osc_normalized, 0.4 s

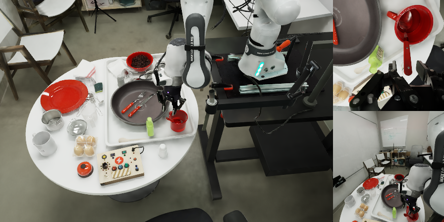R 422 150 170, 13 16 -98, -82 57 -2, 44. Camera 513 874 1072, -7 -63 -78, -99 12 -1

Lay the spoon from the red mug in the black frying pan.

[-0.005, 0.034, -0.136, -0.035, -0.066, -0.213, 0.02]
